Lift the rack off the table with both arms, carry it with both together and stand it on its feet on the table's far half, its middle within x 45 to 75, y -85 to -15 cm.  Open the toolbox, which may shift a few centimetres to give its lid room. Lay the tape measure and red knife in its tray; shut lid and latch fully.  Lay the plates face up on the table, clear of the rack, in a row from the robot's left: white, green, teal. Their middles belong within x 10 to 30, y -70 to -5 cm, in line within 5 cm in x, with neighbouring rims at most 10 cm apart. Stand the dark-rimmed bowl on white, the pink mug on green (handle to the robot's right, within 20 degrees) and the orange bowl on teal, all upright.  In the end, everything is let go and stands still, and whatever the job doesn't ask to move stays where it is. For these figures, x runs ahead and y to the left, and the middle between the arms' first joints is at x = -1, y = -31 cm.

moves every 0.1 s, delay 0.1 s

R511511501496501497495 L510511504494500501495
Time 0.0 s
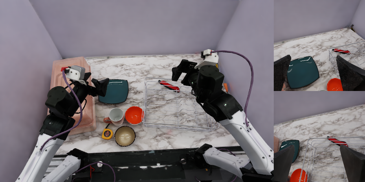C556 R555640376489523597596527504091 L463634368539493592591490460091

R521522501492502494495 L519523508488501503495
R522523501491501493500 L519522508488501503500
R523526500490501492494 L521526510486500503493
R522526498490499492494 L521524509485498503493
R523526499490499491500 L522518506487499502495
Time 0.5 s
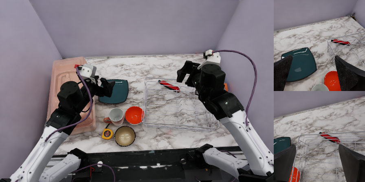C556 R563647377494532594598521498081 L471647372541511591591488460080

R524528499489500491495 L524518507486498502493
R523526498488499491495 L523524508485496503493
R521525499489499492500 L523523507485496503495
R521528500487499492495 L525525506485495504493
R520529501487499492495 L525525505485493504493
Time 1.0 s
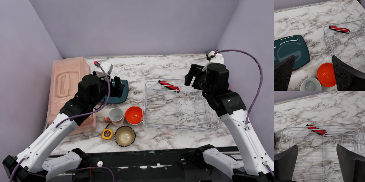C556 R573656377501545589599512493075 L481659375539532586592487463072

R519529501486499492500 L526524503486492504495
R520528501486500493495 L528525502488491504493
R521526501486500494495 L527525502490490504493
R522525501486500494500 L528524503491489504495
R516516500489499496500 L520515503495490502500
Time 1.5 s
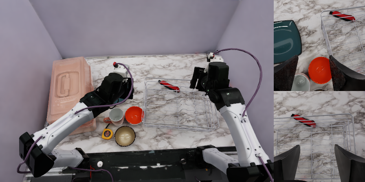C556 R582668377507560580599503489068 L494674376531550581595489471061

R517514500490499496500 L520513504496490502494
R520512500490499497500 L522514504497490502494
R526513501490499497500 L529518505497490503500
R519507502493499497500 L522513503498492502500
R520507502494498498492 L518518502498491504494
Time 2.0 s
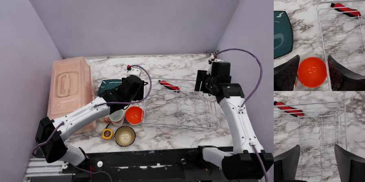C556 R591677376511572569599498486068 L504685377521558578597493479056

R523507502494497498492 L516518503498490504494
R524506502495498499495 L517514505499490504495
R529511501493498499495 L514521503497490505493
R528513501493496500500 L508522502497490506493
R527512501494496500500 L505517502498490505495
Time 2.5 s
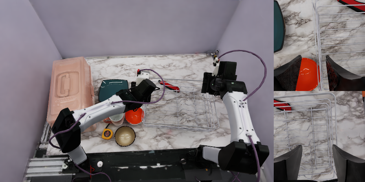C556 R600684375512579561599496486056 L509695378511564576599498487045

R525515502494495500494 L502509501500493504500
R520515502494494501494 L500500500501495502500
R518514502495494501500 L499494500502496500500
R515513502495495501500 L500492501502497500500
R511511502496495501494 L500492501502497500500
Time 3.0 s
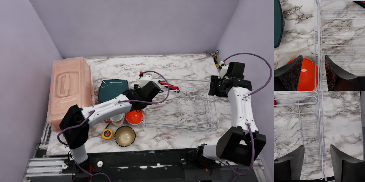C556 R609692375509584553599496488051 L510699378505566575600501492044

R507509502497496501494 L500492501503498500500
R505508502497496501495 L500494500
R505507502497497501500 L500498500
R504507502497497501500
R505507501497498502500
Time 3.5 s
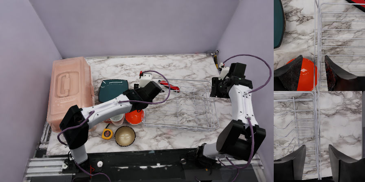C556 R611696375507587549600497491045 L510697378504564577600501494044

R505506501498498502500
R504504501
R502501501
hold
hold
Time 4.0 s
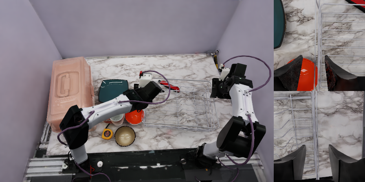C556 R612698375506588547600498492045 L510697378504564577600502494044

hold
hold
hold
hold
R501498501
R501497501
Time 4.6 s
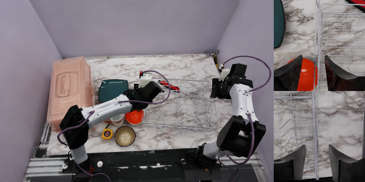C556 R612699375504588547600499493045 L510697378504564577600502494044

R501497501
R501497501
R501498501
R500498501
hold
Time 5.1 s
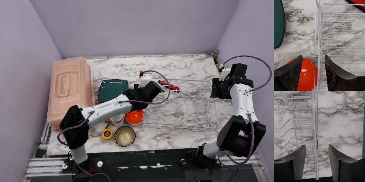C556 R612698375504588547600499493045 L510697378504564577600502494044

hold
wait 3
R500513500 L500512500
R501526500499501500500 L500523501
R501536500 L500533501
R500541499 L499536500
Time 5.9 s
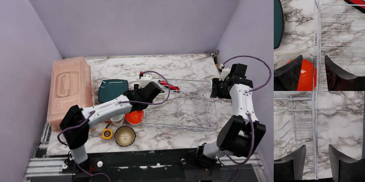C556 R612702375504588547600499493045 L510700378504563577600501494044

R501533501 L500529501
R502520503 L501520502
R502511503 L501513501
R501508501 L500510501
R500509499 L498511500
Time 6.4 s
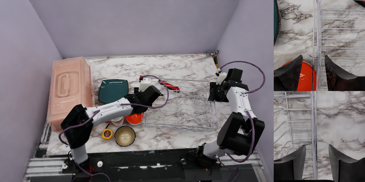C556 R613708376505588547600499493045 L511704379505563578600500494044

R499510497 L497512499
R499510497 L497512499
R499509497 L497511499
R500504499 L497508499
R501501500500500499460 L498504499499500500460
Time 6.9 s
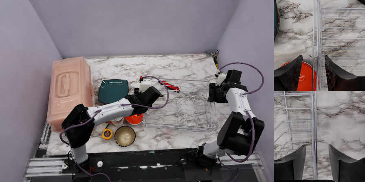C556 R612710375504588547600499493045 L510707378504564577600501494044

R501500500500500499460 L500500499500500500460
R500500500499500500470 L501499500500500499470
R500501499 L500498500
L500498501
L500498500
R500498499 L501495500
R500494499 L500492500
R500488499 L500486500
R500482499 L500479500
R500476499 L500474500
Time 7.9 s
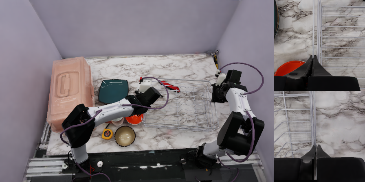C556 R613710375505589546600499492002 L510708378504564576600501494002

R500472500 L500469500
R499474502 L500471502
R499479503503499500499 L499475502
R499483503503499500499 L499479502
R499484503503499500499 L499480502503500499499
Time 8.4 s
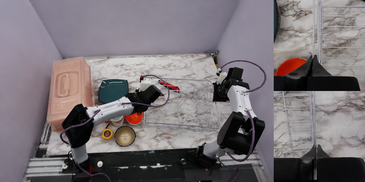C556 R613707374505590543600498492002 L510705377504566575600501493002

R499484504504499500499 L499479503504500499499
R499484505504499500499 L499479504504500499499
R499484505504499500499 L499480504504500499499
R499487505504499500499 L499482504504500499499
R499491505504499500499 L499486503504500500499
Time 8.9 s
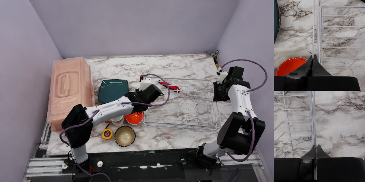C556 R613705374505590543600498492002 L510703377504566575600501493002

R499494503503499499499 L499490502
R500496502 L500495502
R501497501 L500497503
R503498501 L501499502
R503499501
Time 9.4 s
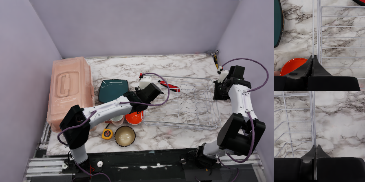C556 R612703375504589545600500492002 L510700378504564577600502493002

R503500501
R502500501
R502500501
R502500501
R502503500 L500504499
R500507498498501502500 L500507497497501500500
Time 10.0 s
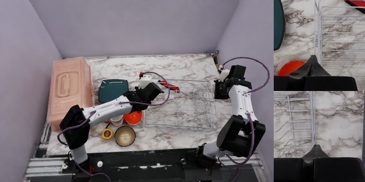C556 R613701376506587549600497493000 L510698379503561579600502494000

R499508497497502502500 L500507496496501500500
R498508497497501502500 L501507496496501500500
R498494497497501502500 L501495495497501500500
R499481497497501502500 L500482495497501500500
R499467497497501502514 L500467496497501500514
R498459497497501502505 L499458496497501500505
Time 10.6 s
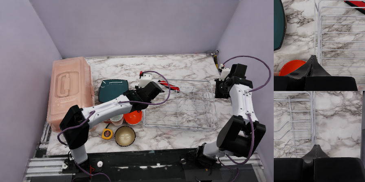C556 R614695377506586550600496493001 L511694379504562579600501494001

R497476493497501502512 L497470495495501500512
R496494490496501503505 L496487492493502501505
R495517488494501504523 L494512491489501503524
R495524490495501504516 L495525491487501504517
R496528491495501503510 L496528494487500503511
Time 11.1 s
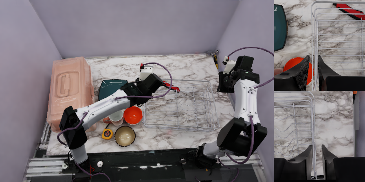C556 R614689377507586550600496493027 L511685378507564576600499492028

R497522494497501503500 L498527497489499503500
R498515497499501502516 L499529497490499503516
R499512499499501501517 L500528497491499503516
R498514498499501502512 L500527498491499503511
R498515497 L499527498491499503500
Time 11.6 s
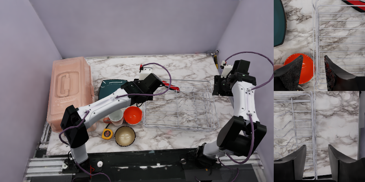C556 R613694376506587548600497493044 L511689377506569572600499492043

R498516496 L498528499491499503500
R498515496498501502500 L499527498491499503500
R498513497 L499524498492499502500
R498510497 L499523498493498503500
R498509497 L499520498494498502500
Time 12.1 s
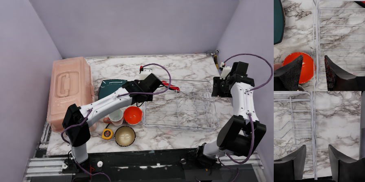C556 R613697376506588548600497493044 L510692377506573569600500492043

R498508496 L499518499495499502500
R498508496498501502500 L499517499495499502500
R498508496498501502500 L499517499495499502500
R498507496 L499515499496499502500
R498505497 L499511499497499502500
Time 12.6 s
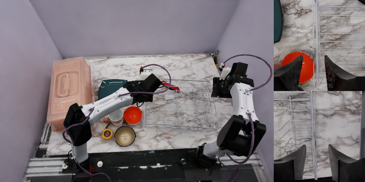C556 R613698375505588547600498493044 L510696377504575566600501493043

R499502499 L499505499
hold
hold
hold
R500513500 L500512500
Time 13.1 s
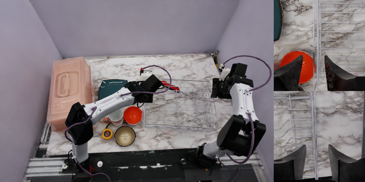C556 R613699375505588547600498493044 L510697376503576565600501493043

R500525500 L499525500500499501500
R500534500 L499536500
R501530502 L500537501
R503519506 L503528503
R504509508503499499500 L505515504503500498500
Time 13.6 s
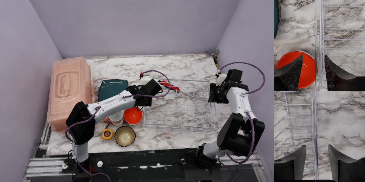C556 R612710373504589545600499493044 L509708375501578563600504494043

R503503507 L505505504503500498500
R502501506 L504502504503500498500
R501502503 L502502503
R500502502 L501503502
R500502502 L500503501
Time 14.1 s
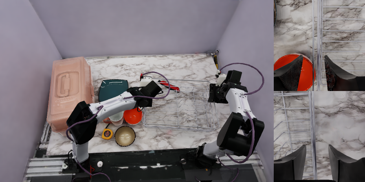C556 R613710375505588547600498492044 L510709376503577564600502494043

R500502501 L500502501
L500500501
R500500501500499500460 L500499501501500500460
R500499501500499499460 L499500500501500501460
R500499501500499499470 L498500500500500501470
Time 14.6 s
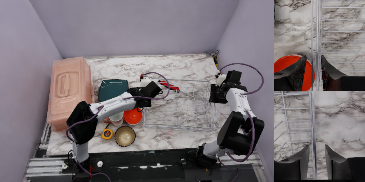C556 R613711375504589546600499493002 L510710376503576565600502494002

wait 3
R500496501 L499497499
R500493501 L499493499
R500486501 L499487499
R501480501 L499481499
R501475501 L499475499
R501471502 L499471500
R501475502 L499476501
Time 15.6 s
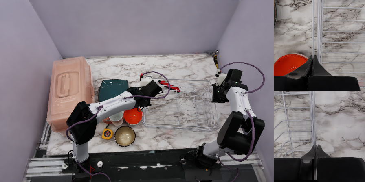C556 R613708374504590544600499493002 L510707376502577564600502494002

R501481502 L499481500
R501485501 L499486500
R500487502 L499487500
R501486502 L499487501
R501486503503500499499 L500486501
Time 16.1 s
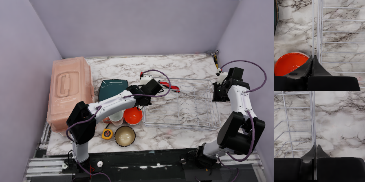C556 R612707374503590544600500493002 L510706376502577564600502494002

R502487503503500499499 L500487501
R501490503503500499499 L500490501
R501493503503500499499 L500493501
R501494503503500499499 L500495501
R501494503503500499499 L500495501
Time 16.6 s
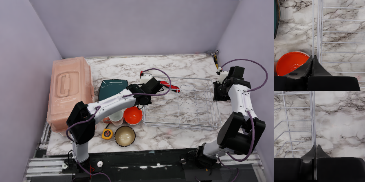C556 R612705374503590544600500493002 L510703376502577564600502494002

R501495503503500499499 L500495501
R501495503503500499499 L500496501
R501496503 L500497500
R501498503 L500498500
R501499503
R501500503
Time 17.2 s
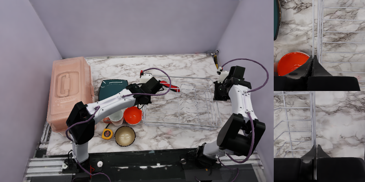C556 R612703374504589545600499493002 L510702376502577564600502494002

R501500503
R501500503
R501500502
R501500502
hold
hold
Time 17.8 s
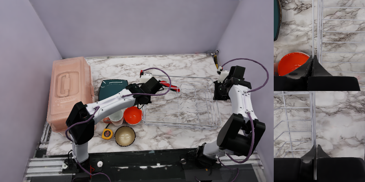C556 R612703375504589546600499494002 L510702377502576565600502494002

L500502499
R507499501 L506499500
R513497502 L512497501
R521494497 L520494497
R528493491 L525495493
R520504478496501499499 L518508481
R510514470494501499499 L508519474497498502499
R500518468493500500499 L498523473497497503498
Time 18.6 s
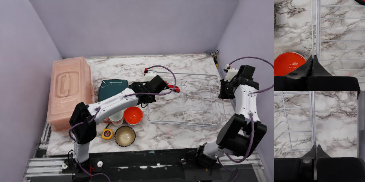C556 R619699374504586551600499493002 L517697375506574566600499492002

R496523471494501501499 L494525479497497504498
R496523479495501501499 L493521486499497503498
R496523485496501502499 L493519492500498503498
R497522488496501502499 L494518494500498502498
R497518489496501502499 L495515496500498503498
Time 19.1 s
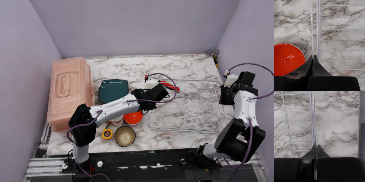C556 R619703369505587549600498493002 L516704369505576564600500493002

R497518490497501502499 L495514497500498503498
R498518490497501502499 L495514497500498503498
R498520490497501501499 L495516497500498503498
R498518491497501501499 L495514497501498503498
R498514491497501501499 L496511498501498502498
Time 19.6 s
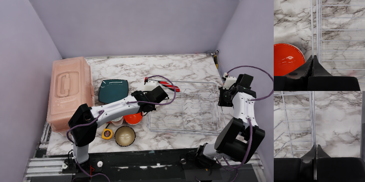C556 R618707368505587549600498493002 L516707369505577564600500493002

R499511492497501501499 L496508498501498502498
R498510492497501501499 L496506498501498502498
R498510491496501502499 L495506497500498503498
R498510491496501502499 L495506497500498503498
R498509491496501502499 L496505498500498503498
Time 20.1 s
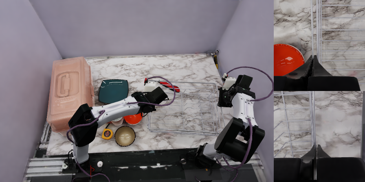C556 R619708368505587549600498493002 L516708369505576564600500493002

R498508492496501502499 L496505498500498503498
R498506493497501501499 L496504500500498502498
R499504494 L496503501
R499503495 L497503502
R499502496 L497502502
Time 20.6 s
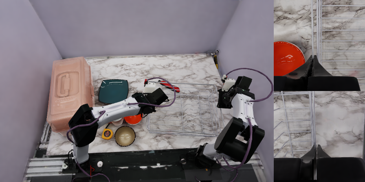C556 R618710367504588548600499493002 L516709367504577564600501494002

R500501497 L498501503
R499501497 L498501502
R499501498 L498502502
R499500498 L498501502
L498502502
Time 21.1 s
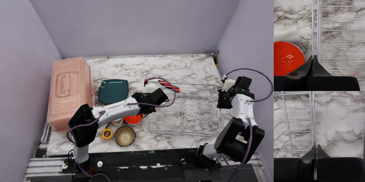C556 R618710366504588547600499493002 L515709368503577564600501494002

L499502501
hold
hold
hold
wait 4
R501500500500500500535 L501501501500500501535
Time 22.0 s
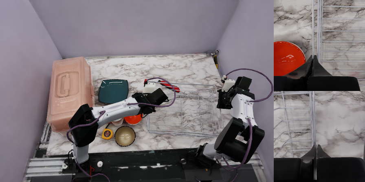C556 R618710366504588547600499493002 L515709368503577564600501494002

R501500501500500500535 L501501500500500501535
R500500501500500500528 L502501499500501500528
R498501502 L507502497498502497500
R497501502 L508502497497502496500
R498501503 L508502497497502496500
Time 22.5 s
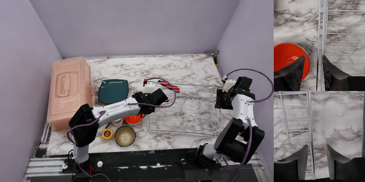C556 R619710365506588546600498492036 L513708369498574567600506496036

R497487502 L508488496497502496500
R497473502 L508474496498502496500
R496458503500497501500 L505459498499502498500
R494450504499495501500 L501450499500502500500
R484461507495487501500 L488460502502504509500
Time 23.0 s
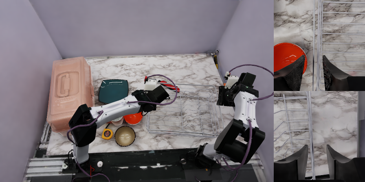C556 R620698368508587549600496492036 L516699370503574567600501495036

R475476511491480501500 L475473504504507517500
R465497518488477502505 L461490510505507522500
R462510522487479503505 L454497516506507522500
R470512517490485502500 L459497516506505517500
R473510520493488502500 L457495519507503514500
